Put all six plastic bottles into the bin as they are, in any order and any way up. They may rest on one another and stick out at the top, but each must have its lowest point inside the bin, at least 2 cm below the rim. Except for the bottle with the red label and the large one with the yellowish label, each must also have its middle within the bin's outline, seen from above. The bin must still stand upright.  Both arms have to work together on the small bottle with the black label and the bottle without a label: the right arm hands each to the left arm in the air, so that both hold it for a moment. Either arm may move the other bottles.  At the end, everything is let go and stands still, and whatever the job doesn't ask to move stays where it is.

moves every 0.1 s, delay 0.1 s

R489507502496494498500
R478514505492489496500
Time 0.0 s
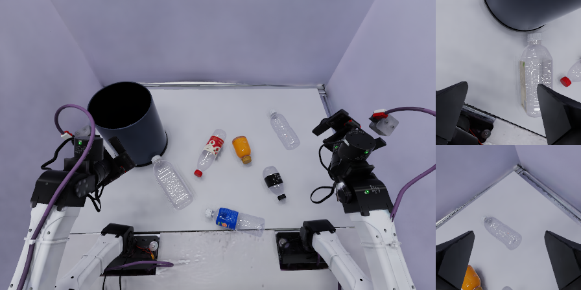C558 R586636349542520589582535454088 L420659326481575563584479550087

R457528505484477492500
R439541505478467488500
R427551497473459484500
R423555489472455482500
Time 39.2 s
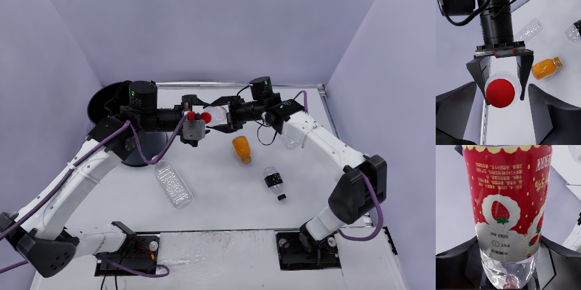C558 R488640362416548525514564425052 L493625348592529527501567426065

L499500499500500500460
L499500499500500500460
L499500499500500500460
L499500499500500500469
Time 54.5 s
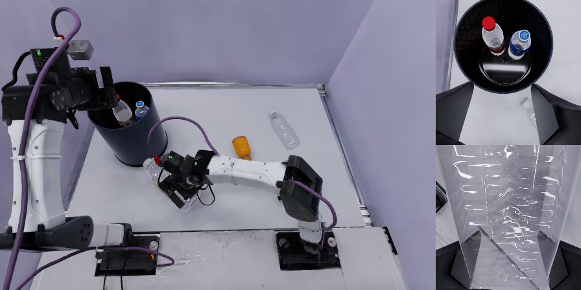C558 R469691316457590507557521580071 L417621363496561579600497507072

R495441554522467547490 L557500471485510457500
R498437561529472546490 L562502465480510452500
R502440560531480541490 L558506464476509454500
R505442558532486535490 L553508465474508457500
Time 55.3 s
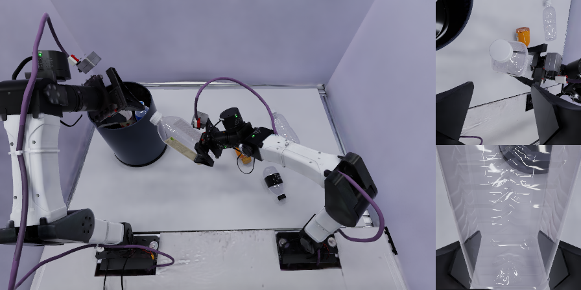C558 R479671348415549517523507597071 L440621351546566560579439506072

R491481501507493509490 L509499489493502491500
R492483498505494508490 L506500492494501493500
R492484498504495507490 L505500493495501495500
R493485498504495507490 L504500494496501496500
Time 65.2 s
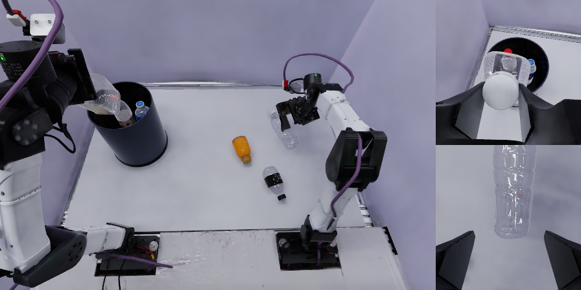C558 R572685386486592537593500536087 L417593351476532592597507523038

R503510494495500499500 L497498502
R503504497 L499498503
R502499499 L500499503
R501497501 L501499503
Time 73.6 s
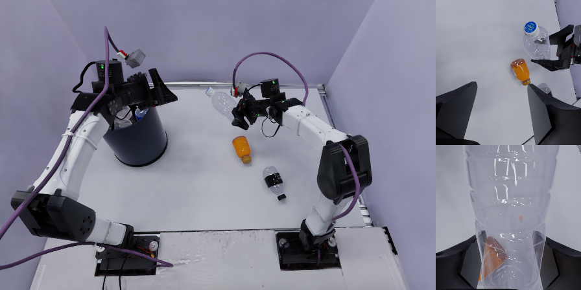C558 R512672387426554539538487591058 L460637377557546568577442474063

R472479485512484509490 L530491490497511485500
R483486490509489507490 L518491493499507490500
R490490494507493505490 L511493495500505494500
R492492494505494504490 L508495496501503496500
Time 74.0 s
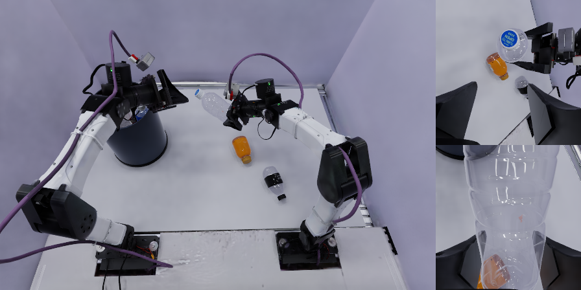C558 R504668384418547533528482594058 L468636375568540561567432471063

R493492494505495503490 L507497496501503497500
R493492494505495503490 L506498496500503497500
R494493495504496503490 L505497496501503498500
R495494497503497502490 L503496497
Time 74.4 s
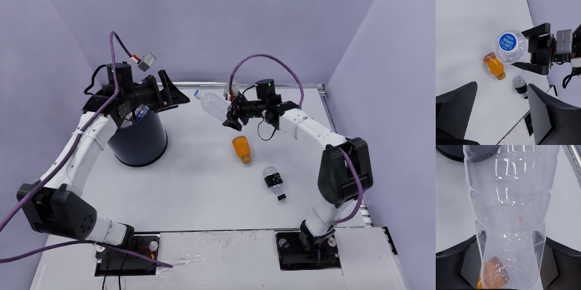C558 R503667383416545532525480595058 L470636375570539560565430470063

R497497499 L501497498
L500498499
L499498499
R501502500
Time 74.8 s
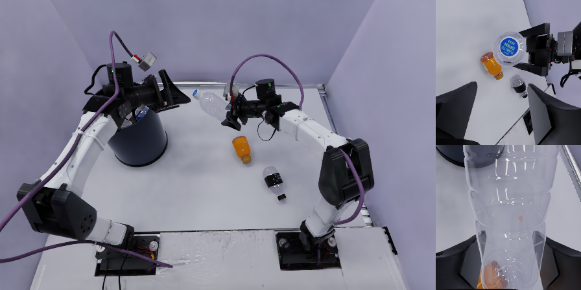C558 R502665383415542531523478595058 L470635375571537559563429468063

R501502500
R501502500
R501502500
R501502500
R501502500
R501502500
R501502500
R501502500
R501502500
R501502500
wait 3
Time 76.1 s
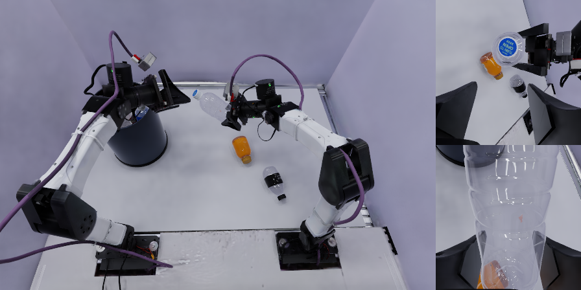C558 R502665382415543531523478595058 L470635374572537559563429468063

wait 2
L508502508499500500500
L517504516498500500500
L527507526497500499500
L533510536496499499500
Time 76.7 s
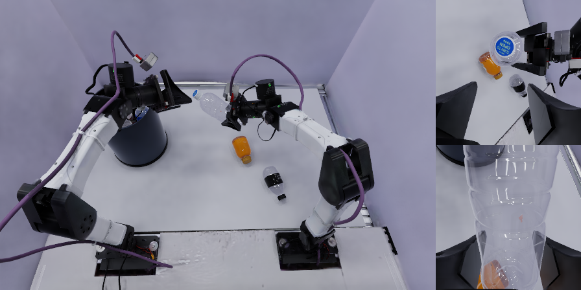C558 R502665382415543531523479595058 L473635375572538558563430467063

L529511537498498499500
L525508534500497499500
L515501525502496499500
L508494520503496498500
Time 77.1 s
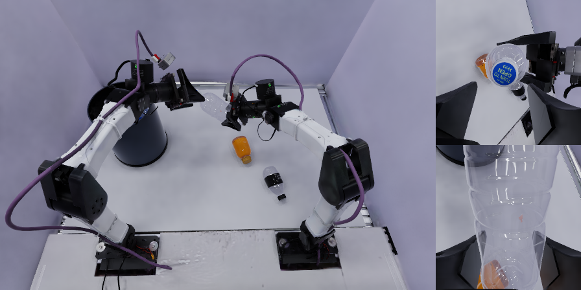C558 R502666382415543531524479595058 L481641381573541554563428470063

L503491516503496498500
L502491515503496498500
L502492514502497498500
L502493513502497498500
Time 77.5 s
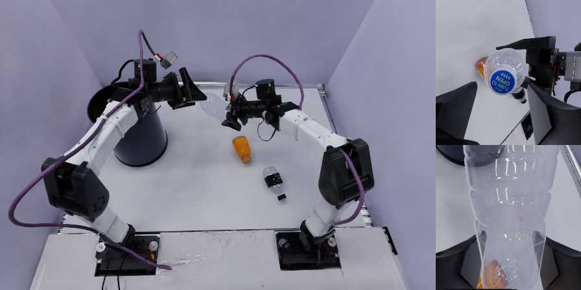C558 R502666382415543531524479595058 L483641382573541555563429470063

L502494511502498499500
L501498507
L500501504
hold
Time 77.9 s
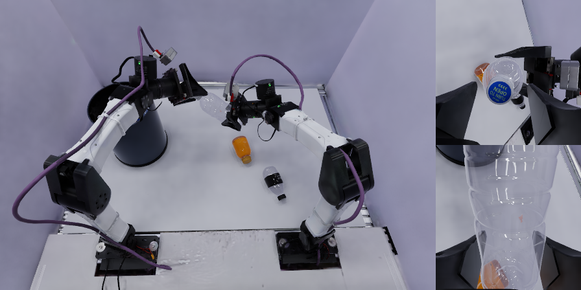C558 R502666382415543531524479595058 L483639386572539558563428470063

hold
hold
hold
L500500499500500500460
L500500499500500500460
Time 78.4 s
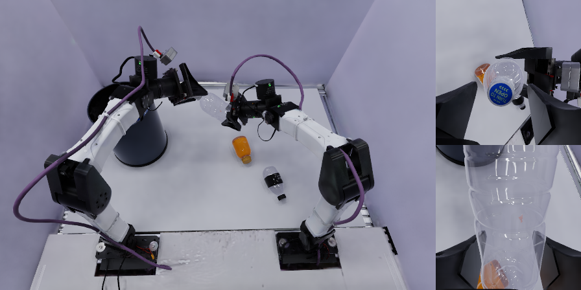C558 R502666382415543531524479595058 L483640386572539558563428470063

L500500499500500500460
L500500499500500500472
L500500499500500500472
L500500499500500500472
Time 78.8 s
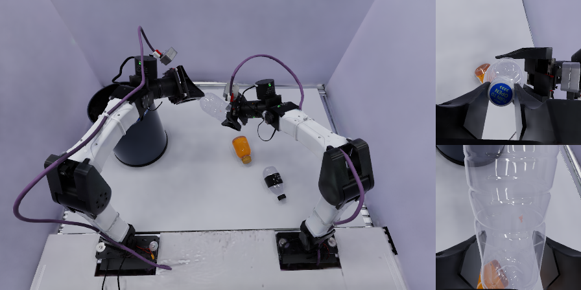C558 R502666382415543531524479595058 L483640386572539558563428470028

hold
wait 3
R500500500500500500531
R500500500500500500531
R500500500500500500529
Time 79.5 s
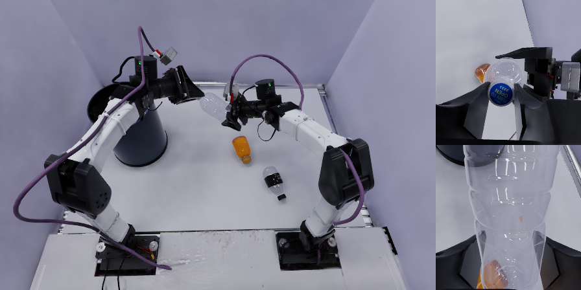C558 R502666382415543531524479595071 L483640386572539558563428470028

hold
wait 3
R508492497
R516485494500501501500
R530476488499502501500
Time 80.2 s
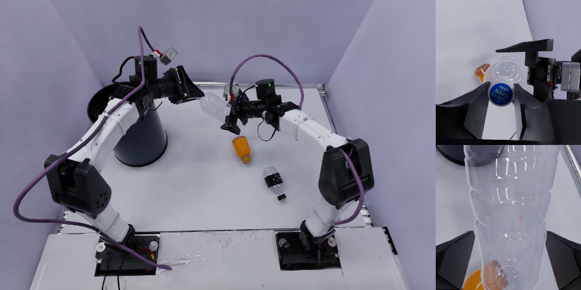C558 R503666382415543531524479595087 L483640386572539558563428470028

R540467481500503502500
R551464475499505501500
R555471469497506500500
R560485464491510498500 L491491501503500501490
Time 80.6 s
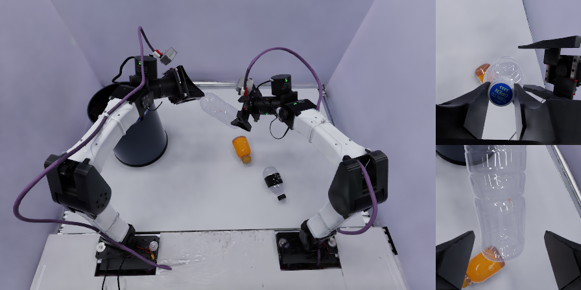C558 R514655380417541537530477593087 L483640386572539558563428470028

R564496461487514497500 L482482504506499502490
R574503460482524496500 L464465505511498505490
R581506459479532496500 L449448506516497508490
R585511460476542496500 L435430500521496511490
